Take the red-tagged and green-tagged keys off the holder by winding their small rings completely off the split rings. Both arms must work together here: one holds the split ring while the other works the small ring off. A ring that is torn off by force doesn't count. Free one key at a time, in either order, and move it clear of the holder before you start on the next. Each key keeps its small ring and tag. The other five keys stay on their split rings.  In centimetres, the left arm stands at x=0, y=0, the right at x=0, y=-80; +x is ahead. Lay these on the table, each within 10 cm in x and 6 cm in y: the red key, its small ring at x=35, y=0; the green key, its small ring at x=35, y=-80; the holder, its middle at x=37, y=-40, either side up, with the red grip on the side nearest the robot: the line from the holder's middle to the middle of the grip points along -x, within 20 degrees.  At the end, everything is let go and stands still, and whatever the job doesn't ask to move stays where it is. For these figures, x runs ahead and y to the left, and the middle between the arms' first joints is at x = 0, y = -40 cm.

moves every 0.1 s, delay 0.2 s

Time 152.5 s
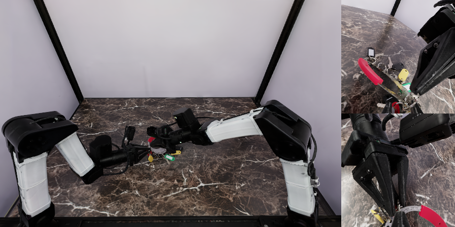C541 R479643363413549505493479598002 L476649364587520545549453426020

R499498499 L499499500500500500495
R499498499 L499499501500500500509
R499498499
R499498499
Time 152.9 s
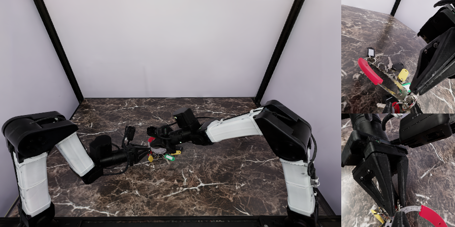C541 R479643363413549505493479598002 L476649364587520545549453426019

R499498499
R499498499
R499498499
R499498499
R499498499
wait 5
R500499500500499500499 L500499499505501502500
R500499500500497500499 L499498499509502504500
R500499500500496500499 L498497498513502506500
R499499500501495501499 L497497498516503508500
R500500500501494501499 L497498498519506509500
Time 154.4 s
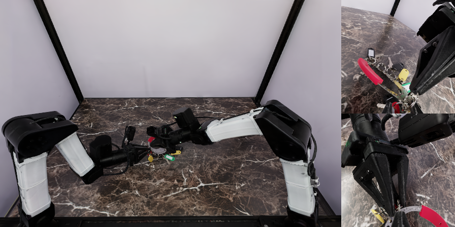C541 R479643363413550504493480598002 L476648364587520545549456425019

R500503499501493500499 L497500497521508510500
R501504499501493500499 L496501497523511510500
R502504500501494500499 L497501497524512511500
R503505500501494499499 L498501497525513511500
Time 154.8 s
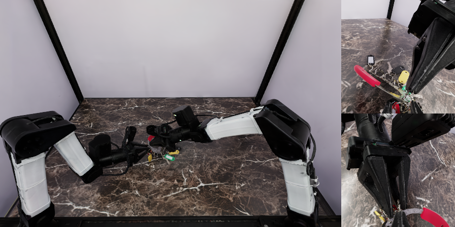C541 R478641363413549500488480597002 L476647364588518544547476415019

R503506501500494499499 L499501496525514511500
R503506501500494499499 L499502496525514511500
R503507501500494499499 L499502495524515511500
R504507500500494499499 L499502494525511511500
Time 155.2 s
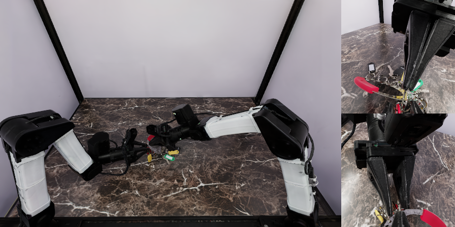C541 R478641363412548496484479597002 L475646365590518539540497408019

R504507501501494499499 L499501494526506511500
R504507501500494499499 L500501494526503510500
R504507501500494498499 L499501494527500510500
R504508501500494498499 L498502495527498510500
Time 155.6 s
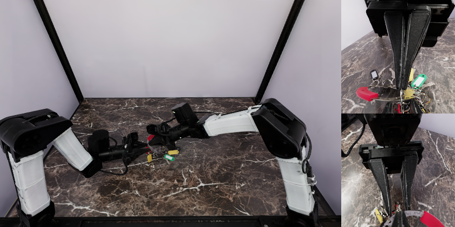C541 R478641363412548492480479596002 L475646365592518535531522407019

R504508500500494498499 L498501494528497509500
R504507501501496499499 L498501495521498507500
R504507502 L498501496514499504500
R505508502 L499502496508500502500
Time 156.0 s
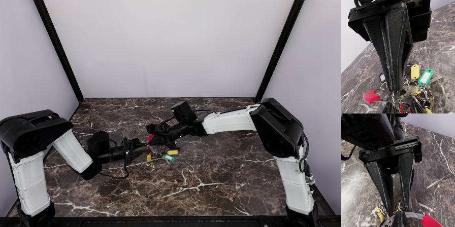C541 R477641363413548487475480595002 L475646365590517540529545416019

R505509502 L499502495504500501500
R504509502 L499503495
R504509502 L499503495
R503509501 L499503495
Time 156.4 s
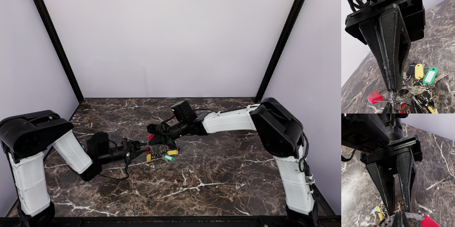C541 R478640363413547486473478594002 L475645365589516542528553420019

R503507501 L499502497
R502505500
R502504500
R502504500
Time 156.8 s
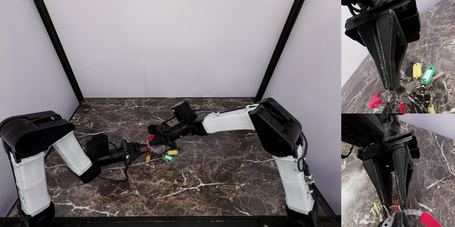C541 R478641363413547486473478594002 L475646364589516542528554420019

R502503499
R502504499
R502503499
R502503499
R501503499
R501503500
R501503500
R501502500
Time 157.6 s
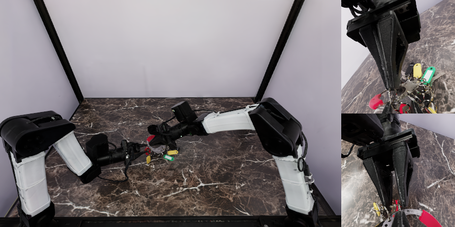C541 R478642363413548486473478594002 L475646364589516542528554421019

hold
hold
hold
hold
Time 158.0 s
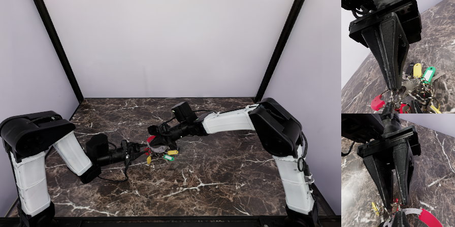C541 R479642363414549486473479594002 L475646364589516542528554421019

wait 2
L500502499
L501502498
L501502498
L501500498
hold
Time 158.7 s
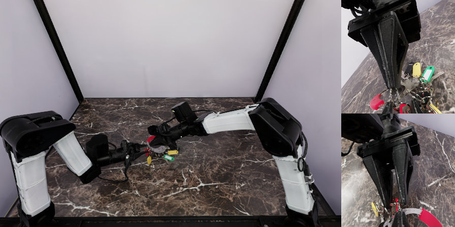C541 R479643363414549486473479594002 L475646363589516542528554420019

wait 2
L500498499
L499497498
L499497498
L499497498
